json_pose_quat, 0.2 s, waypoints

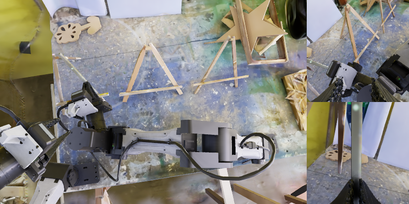R 262 186 164, 99 13 -11, 15 -97 19, 8. L 117 197 367, 51 -63 -58, -83 -55 -14, 33. Camera 52 16 820, 20 -3 -98, -15 -99 0
{"right": {"position": [0.262, 0.186, 0.164], "rotation": [0.020, 0.734, 0.118, 0.669], "gripper": 0.008}, "left": {"position": [0.117, 0.197, 0.367], "rotation": [0.160, 0.767, -0.449, 0.429], "gripper": 0.033}}

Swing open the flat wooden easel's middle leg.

{"right": {"position": [0.260, 0.183, 0.163], "rotation": [0.047, 0.728, 0.092, 0.678], "gripper": 0.000}, "left": {"position": [0.132, 0.201, 0.367], "rotation": [0.137, 0.776, -0.429, 0.443]}}
